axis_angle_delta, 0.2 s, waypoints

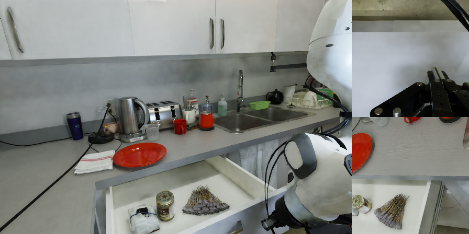R 372 208 -94, 42 -32 -85, 60 80 0, 0. Camera 368 707 383, 51 -83 -24, -86 -51 -7

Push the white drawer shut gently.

position: 2.2 -1.6 0.1; rotation: 0.68 0.70 0.19 0.5; gripper: 0.1
